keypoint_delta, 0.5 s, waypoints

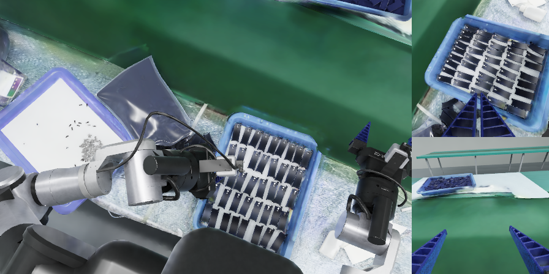R 453 1019 256, 37 24 89, 92 1 -39, 103. L 44 1020 160, 63 77 11, 6 10 -99, 8. Camera 1155, 0 97 24, 100 0 0

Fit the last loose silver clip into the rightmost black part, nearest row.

R500500500 L630566421471504423500503406
